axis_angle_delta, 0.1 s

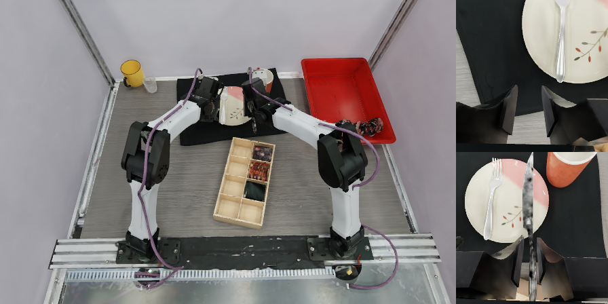R 495 -46 114, 79 8 -61, 8 -100 -3, 18. L 488 120 73, 63 -1 -78, -7 -100 -4, 34. Camera -138 39 911, 48 1 -87, -2 -100 -2

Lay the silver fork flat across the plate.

right position: 1.6 1.5 -3.3; rotation: -0.50 0.84 -0.19 4.9; gripper: 0.0
left position: -0.9 2.6 4.4; rotation: -0.36 -0.93 -0.09 6.0; gripper: 3.4
